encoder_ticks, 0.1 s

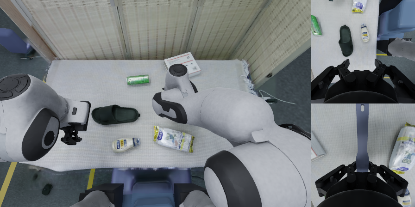R joints 6 18 7 -130 -6 147 68, 522 -126 88, 0 -2 -100, -100 8 0, 32. L joints 0 -40 0 -155 1 113 45, 326 255 307, -2 1 -100, -100 0 2, 85. Camera 187 -24 903, 38 -2 -93, 0 -100 2
2122,2255,2127,573,1976,3722,2819,32,2053,1589,2047,290,2054,3337,2560,85

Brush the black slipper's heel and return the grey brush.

2072,2229,2127,553,2014,3720,2737,0,2053,1589,2047,290,2054,3337,2560,85
